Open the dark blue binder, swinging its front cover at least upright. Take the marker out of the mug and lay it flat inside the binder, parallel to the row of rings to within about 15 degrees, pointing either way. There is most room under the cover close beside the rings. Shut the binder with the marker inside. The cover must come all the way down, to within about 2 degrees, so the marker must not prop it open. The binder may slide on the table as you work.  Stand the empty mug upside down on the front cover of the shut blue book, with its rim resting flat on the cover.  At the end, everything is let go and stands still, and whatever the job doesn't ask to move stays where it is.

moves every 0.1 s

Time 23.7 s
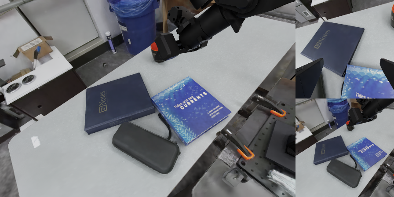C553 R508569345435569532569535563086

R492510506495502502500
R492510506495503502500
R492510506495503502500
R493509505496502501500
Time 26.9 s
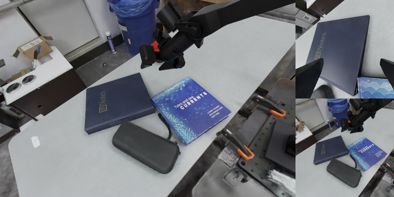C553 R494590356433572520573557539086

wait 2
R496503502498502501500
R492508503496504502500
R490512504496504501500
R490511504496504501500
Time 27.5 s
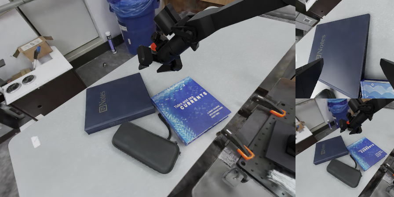C553 R491593357433572520573560532086

R490510504497504501500
R491511504497504501500
R494508503497503501500
R494508503497502501500
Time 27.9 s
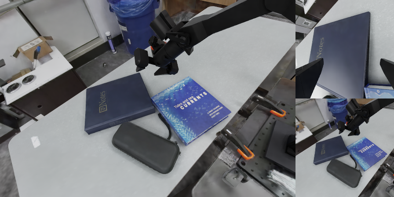C553 R488597358433572520574562526086

R492509503497503501500
R491512503497503501500
R490512504497504501500
R491511504496504501500
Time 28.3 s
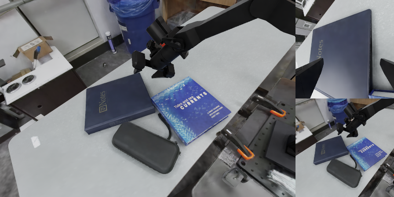C553 R485601359433572520574564520086

R491511504496504501500
R491510504497503501500
R491512503497503501500
R492511502497503501500
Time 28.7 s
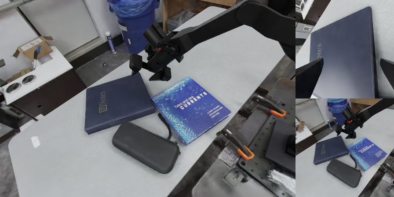C553 R482605361433572520574565515086

R493512502498503500500
R493511503498502500500
R494510503498502501500
R494508502498502501500
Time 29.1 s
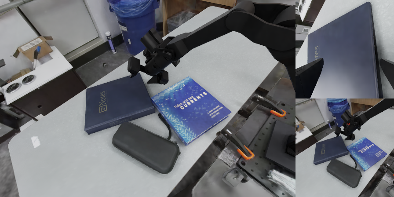C553 R479610361433572520574566510086

R496506501
R496506501
R496506499
R496506499
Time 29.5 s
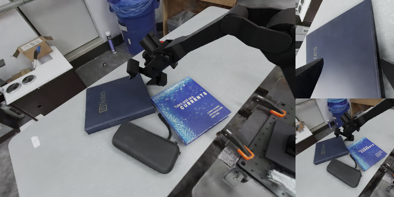C553 R477613362433572520574566508086

R496506499
R496506500
R497505499
R497504500
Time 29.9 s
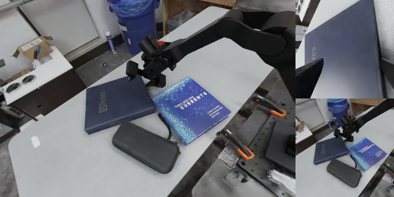C553 R476615361433572520574566508086

R497504500
R498502500
R498502499
R497503499
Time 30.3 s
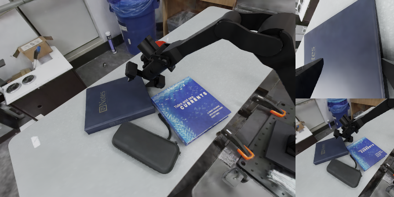C553 R475616361433572520574567509086

R496502500
R496503500
R496503500
R496503500
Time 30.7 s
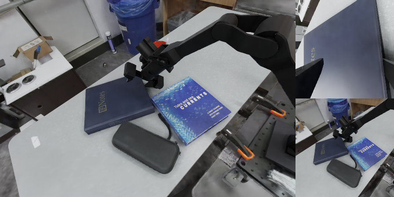C553 R474616361433572520574567509086

R496503499
R497503499
R499504499
R500504499
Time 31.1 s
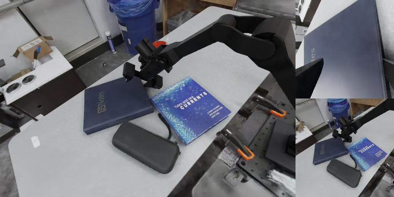C553 R472616362433571520574567509086

R500503499
R500502499
R500503499
R500503499
R500502499
R501503499
R503492499501499507500
R504481498503496514500
R505474497505495518500
R505469498507495519500
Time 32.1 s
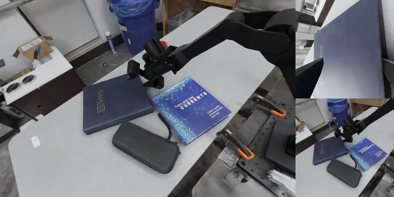C553 R474613360423561519563576513086

R505466495509497519500
R505465493511498518500
R507466491512500518500
R508466491511501518500
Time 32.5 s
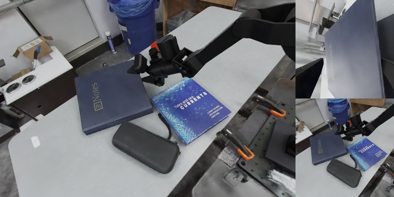C553 R477601358410536523542587526086

R509466488510500519500
R510464485510500519500
R511460477508498516500
R511455470507497513500
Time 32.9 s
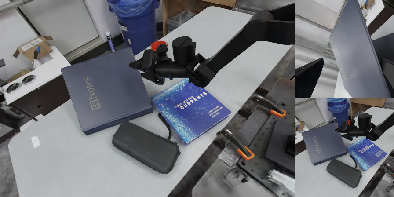C553 R481586350404508526518591538086

R511459462509496507493
R511465457511495503493
R508478467509496501494
R505489480506498500500
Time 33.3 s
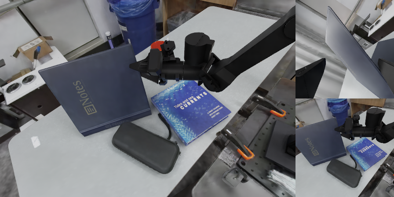C553 R484575336402501520511586549077

R503495486504499500500
R503495486504498500500
R503494486504498500500
R503494486504498500500
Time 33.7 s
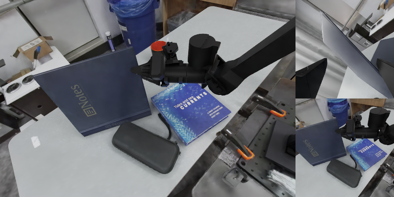C553 R486573330402501518510584554075

R503495486504498500500
R503495489504499500500
R503497489504499499500
R502497487505499499500
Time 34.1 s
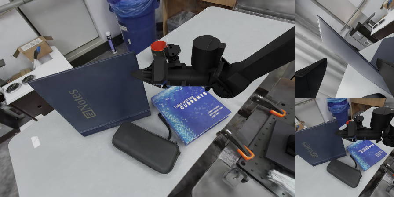C553 R487572325401501515510581558075

R503498486506498498500
R503498486506498498500
R503499486506498498500
R503499485506498499500
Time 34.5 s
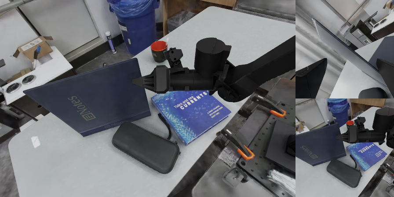C553 R487572320401503513510576564075

R502498488505498499500
R502500489505498499506
R502501488507498498506
R502502487507498498500
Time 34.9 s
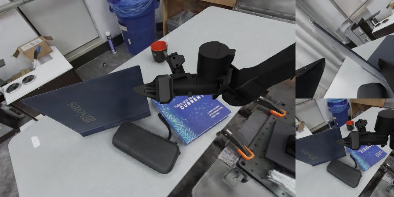C553 R488572314401504509510570571081

R502500489506499498500
R502500491505499498500
R502501491505499499500
R502501492505499499500
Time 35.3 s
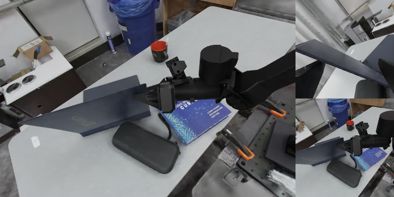C553 R489573310400506507510564576081

R502501494504499499500
R502500495504499499500
R502501495503499499500
R502502495503499499500
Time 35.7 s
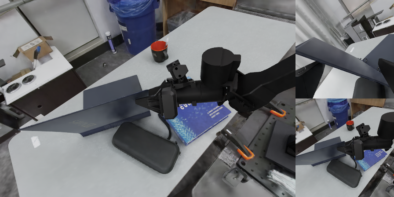C553 R490574308400508506509561579081

R501501496503500499500
R501500497
R501500497503500500500
R501500497
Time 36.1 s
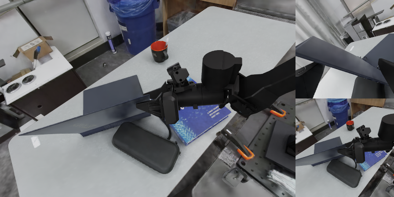C553 R490575306401509505509559581081

R501500497503499499500
R502501497
R501500497503499499500
R501500496
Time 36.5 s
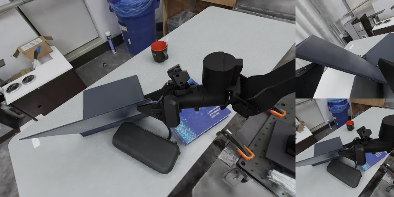C553 R490575304401510504509555583081

R501499496503499500500
R501500497
R501500497503500500500
R501499498
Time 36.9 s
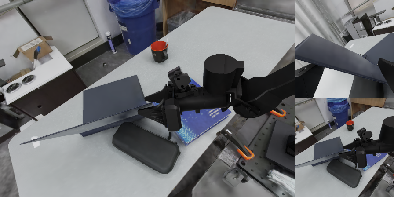C553 R491576302401511503509553584081

hold
R500498501
R500498502
R500498502
hold
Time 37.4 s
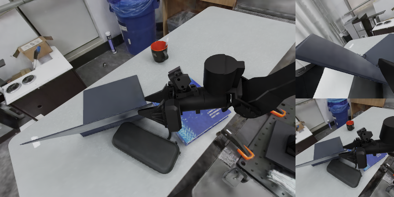C553 R491576303401511504509552585081

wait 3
R502504496503499499505
R503509492505498497505
R504512490507498496500
R504512490507499497500
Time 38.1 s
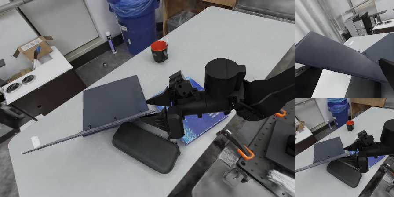C553 R492578300401514502508546588084

R503510491507499497500
R503512494505499497500
R504513496504500498500
R505515496504500498500
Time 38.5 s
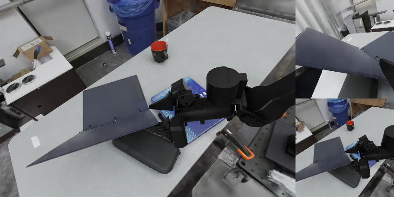C553 R493583297401516502508539592084

R504515495504500498500
R504515495504501498500
R504515495504501497500
R503512497504500498500
